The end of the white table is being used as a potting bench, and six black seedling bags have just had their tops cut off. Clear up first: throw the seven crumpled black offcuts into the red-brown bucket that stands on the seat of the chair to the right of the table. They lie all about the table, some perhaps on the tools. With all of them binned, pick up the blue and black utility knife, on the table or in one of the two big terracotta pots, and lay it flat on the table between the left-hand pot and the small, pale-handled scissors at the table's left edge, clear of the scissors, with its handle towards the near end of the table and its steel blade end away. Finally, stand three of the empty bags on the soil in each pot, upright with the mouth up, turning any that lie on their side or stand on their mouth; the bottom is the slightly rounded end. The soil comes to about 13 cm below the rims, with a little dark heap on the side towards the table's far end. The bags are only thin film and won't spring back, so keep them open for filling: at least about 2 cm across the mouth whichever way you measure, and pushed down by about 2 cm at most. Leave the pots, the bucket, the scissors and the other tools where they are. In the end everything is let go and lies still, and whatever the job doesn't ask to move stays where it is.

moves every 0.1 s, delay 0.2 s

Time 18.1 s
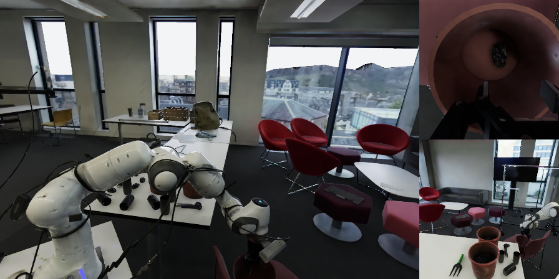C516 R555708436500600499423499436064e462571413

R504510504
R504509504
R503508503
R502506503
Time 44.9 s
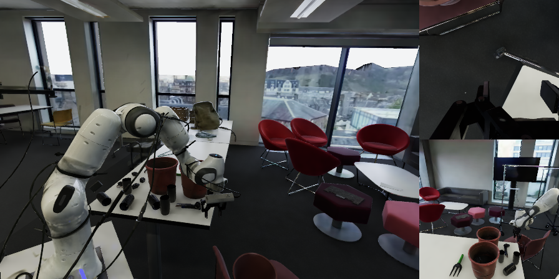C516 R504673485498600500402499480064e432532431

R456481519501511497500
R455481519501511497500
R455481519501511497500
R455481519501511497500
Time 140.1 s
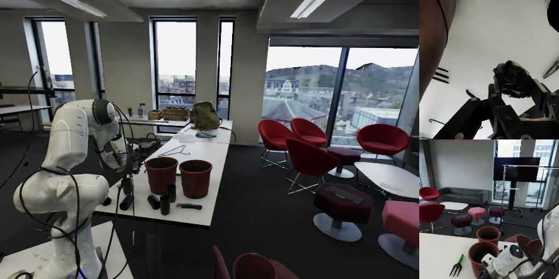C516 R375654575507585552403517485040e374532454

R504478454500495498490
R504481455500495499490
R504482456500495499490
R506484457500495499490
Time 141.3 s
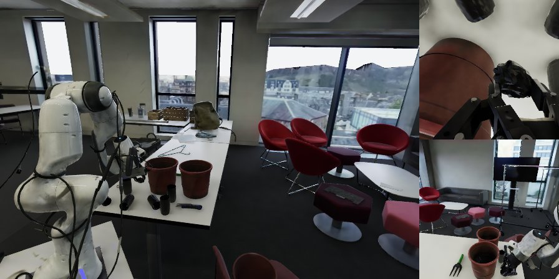C516 R398650537507589545403516483040e386516433

R520487494500491499490
R514488499500492499490
R517489498499492498490
R514490500499493498490
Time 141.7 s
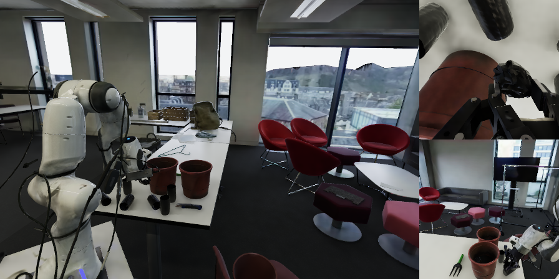C516 R406650531503590544403514479040e396514428

R521491499499492498490
R528492498498491498490
R535493498498491499490
R540494499498491500490
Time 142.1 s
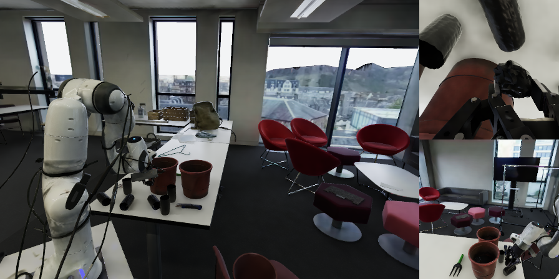C516 R414650527503591542404514475040e402514424

R540494501499491501490
R539493504499490501490
R540492507499490501490
R541491509499490501490
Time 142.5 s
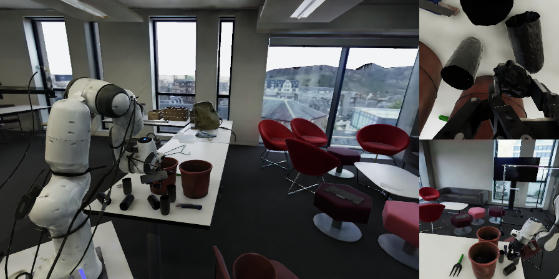C516 R428651520501593537405513471040e410514418

R541491509500490501490
R542492508500490501490
R543493506500490501490
R543493505500490501490
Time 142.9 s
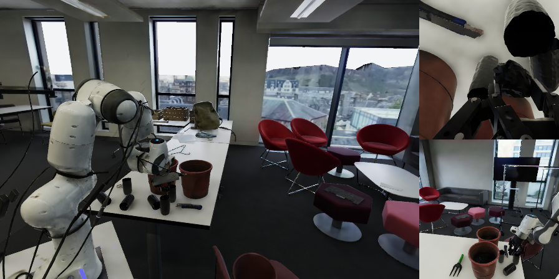C516 R441653515499594533406511466040e419517413

R544495504500490500490
R544496502500490500490
R545498500500490499490
R546500498500490499490
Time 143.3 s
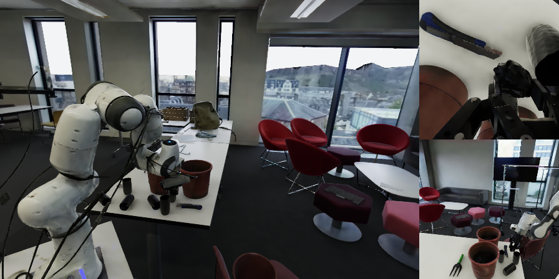C516 R452655510495595530408507462040e426520409

R548502496500490499490
R548502495500490499490
R549503494500490498490
R549504493500491498490
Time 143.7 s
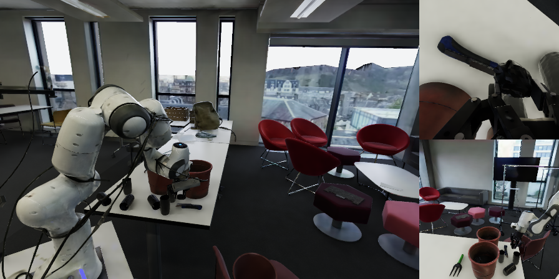C516 R464659503493596526410505457040e432523405

R549504493500491498490
R549504493499491498490
R551504492499491497490
R551504492499491497490
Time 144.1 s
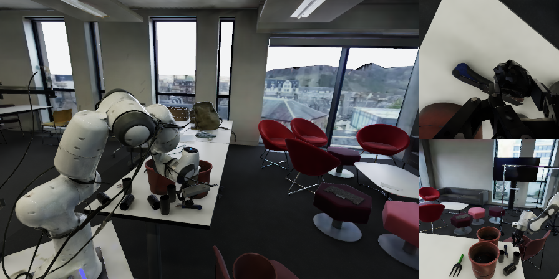C516 R475663496492597523412504453040e438527402

R552505491500491497490
R552505491500491497490
R553506490500491497490
R553506490499491497490
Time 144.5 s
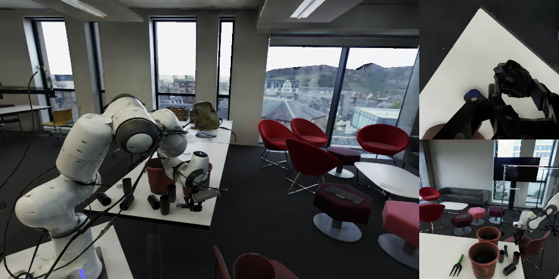C516 R487668487491598519415502448040e443531399

R554506490499491497490
R554506490499491497490
R555507489499492497490
R555507488499492496490
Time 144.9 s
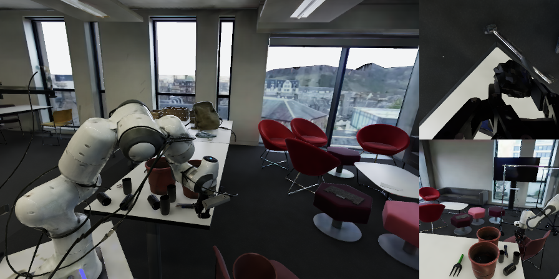C516 R497672481491598516417501444040e446535397

R555508488499492496490
R555508488499491496490
R555509488499491496490
R555509487499492496490
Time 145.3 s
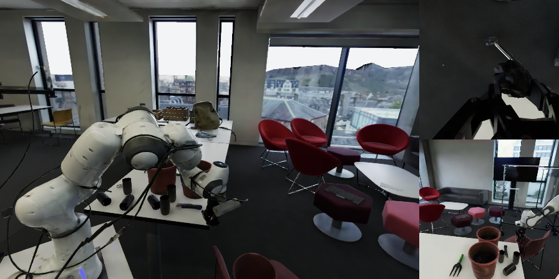C516 R508677472491599512419500441040e450541395

R555510487498492496490
R555510486498492496490
R555510486498492496490
R555510486498492496490
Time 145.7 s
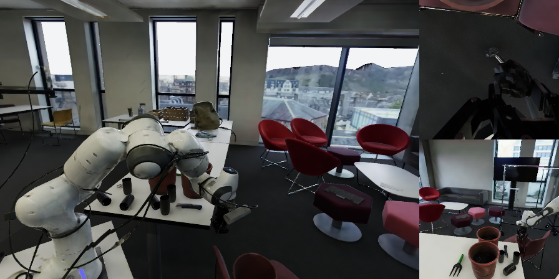C516 R519682464492599509422500437040e454546394

R556511486498491496490
R556511486498491495490
R556512485497492495490
R556513484497492495490
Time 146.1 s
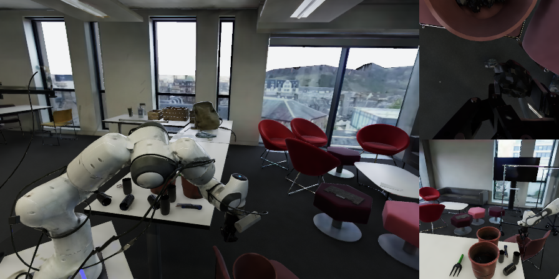C516 R530687456493600507425499434040e458553393

R556513484497492496490
R556515484497492496490
R556517484497493495490
R555519484497493495490
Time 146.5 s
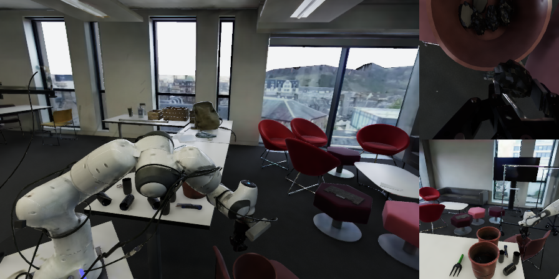C516 R542693447494600502429498430040e461561393

R549522488498494496490
R543522493499494496490
R537521497499495496490
R533517500499495496490
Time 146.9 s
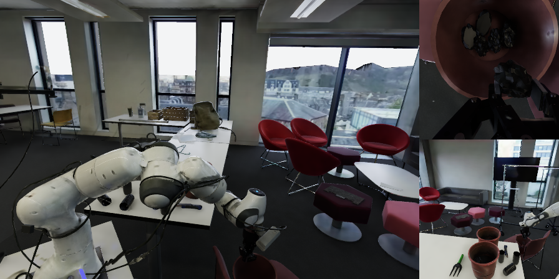C516 R550701440496600500431497427040e464570394

R531512501499496496490
R529508502499496496490
R526505503499497497524
R523503504499497497524
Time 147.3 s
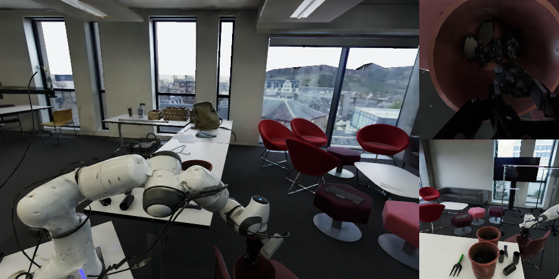C516 R553707439497600500432497427040e465576395

R521503504499497497524
R520503505500497497518
R519503504500497497508
R519500504500497497500
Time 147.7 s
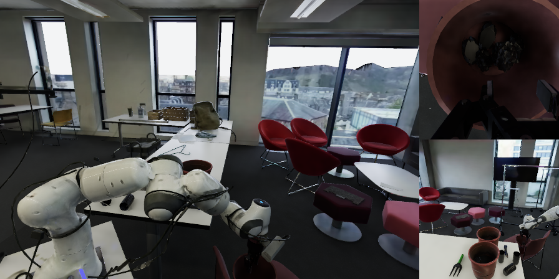C516 R554710439497600499432497426064e465579396

R519497504500497497500
R520494505500498497500
R519493505499498497500
R519492505499498497500
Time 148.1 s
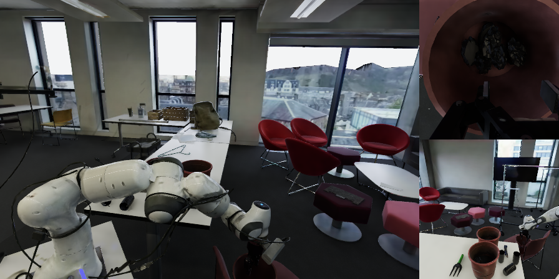C516 R554712439496600500433497426064e466581396

R518493505499498497500
R516493504500498497500
R513495502
R509496500
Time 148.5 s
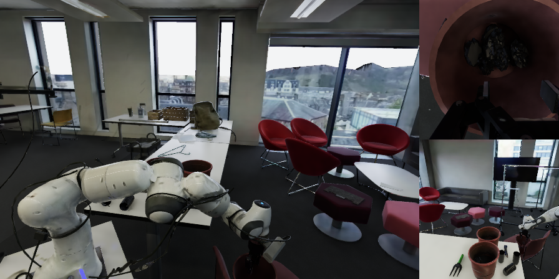C516 R556711440498600499434498425064e466582397

R505498500
hold
R499499502
R498499502
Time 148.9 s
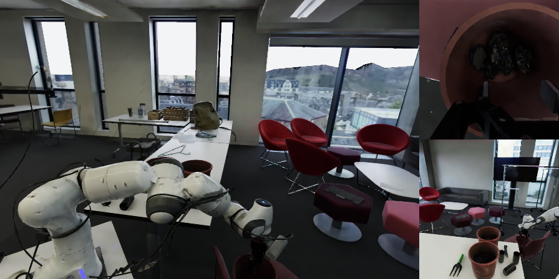C516 R559710439500600498434499425064e466583398

R498499501
R498499500
hold
R498499499
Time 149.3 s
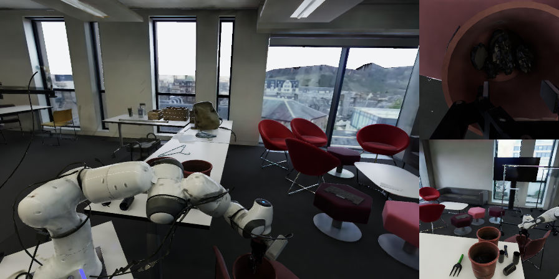C516 R559710440500600499434499425064e466583398

R498500499
R498500499
R498500500
R498500500
hold
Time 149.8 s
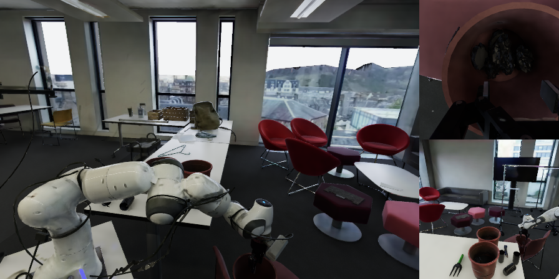C516 R559710440499600499434499425064e466583398

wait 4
R495479504500499500500
R489459509500497499500
R476448520501495499500
R463443527500492498500
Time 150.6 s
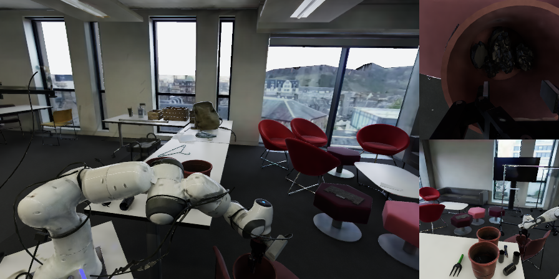C516 R558708442499600500435500424064e465580397

R456452528500492498500
R454463526500493498500
R455471522501495498500
R458475520501495498500
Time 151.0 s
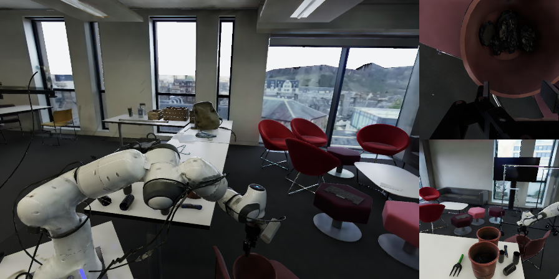C516 R549693452500600501443501418064e463567397

R460476520501496498500
R461476521501496497500
R462476523502496497500
R463476523502496497500
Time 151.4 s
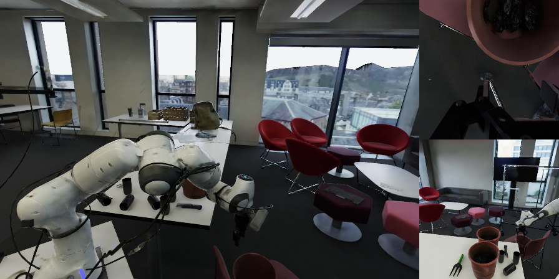C516 R538687460500600503450503414064e459557397

R464476522502496497500
R464476522502496497491
R465476522502496497491
R465476522502496497493
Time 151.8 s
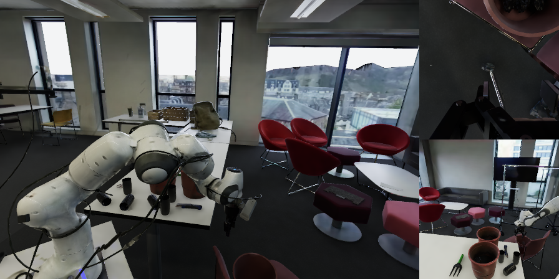C516 R527681469501600505457505410062e456549398

R466476523502497497500
R466477523502497497500
R466477523502497498500
R467477524502496498500
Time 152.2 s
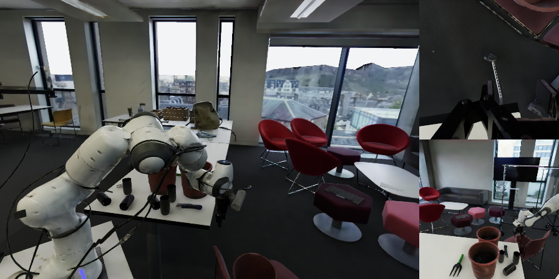C516 R516675478501600507464507407055e452543400

R467477525502497498500
R467477525502497498500
R467478526503497498500
R467478526503497498500
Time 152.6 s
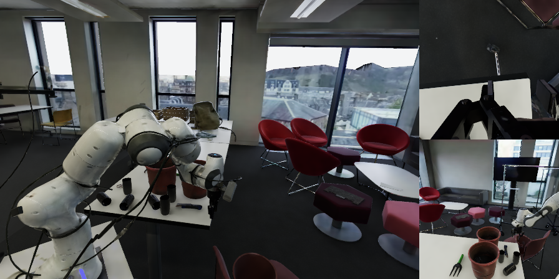C516 R506669486501600509472509404055e448537402

R467478527503497498500
R467478527503498498500
R467479529503498499500
R467479529503498499500
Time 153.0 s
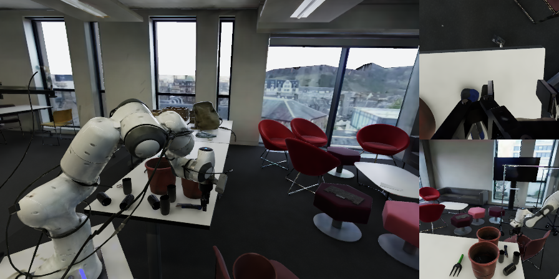C516 R495664495502599511480512403055e444533404

R468483529503498499500
R472487527503498499500
R476491524502499499500
R481493520502500499500
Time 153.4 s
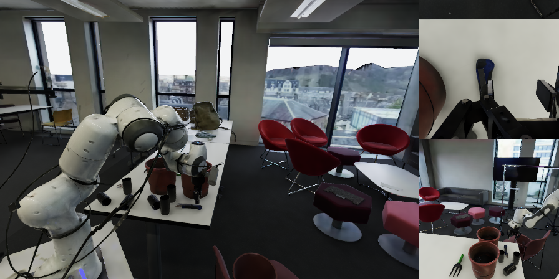C516 R484659504501599514488514402055e441530407

R485494518502501499500
R492494512502503499500
R496498510502503500500
R498501508502504500500
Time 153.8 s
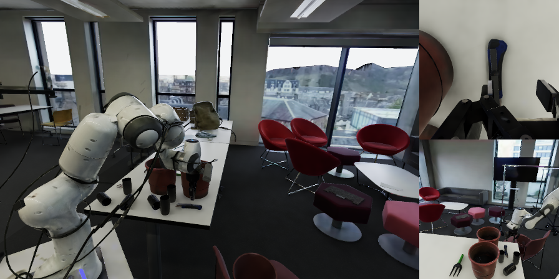C516 R479659509501599514492514401055e439529409

R499504508502504500500
R498506509502504500500
R499508510503504500500
R500509511503504499500
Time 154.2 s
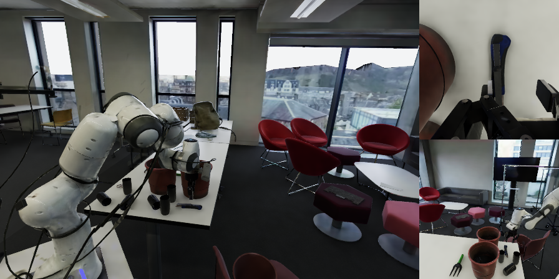C516 R477659509501599514493514401055e439529410

R501509510503504499500
R503508509502504499500
R504506507502504500500
R505504506502504500500
